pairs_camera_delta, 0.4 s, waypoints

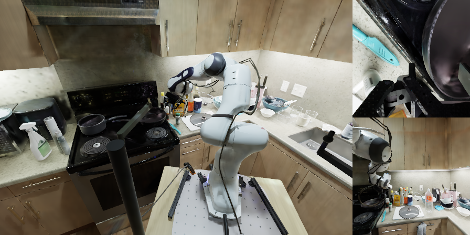R -66 -72 1307, -38 75 55, -90 -44 -2, 57. Camera 811, 0 -86 -52

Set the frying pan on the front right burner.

position x=-39 y=+82 z=+57 rotation rx=+0.1 ry=-0.1 rz=-0.3 grip=-1
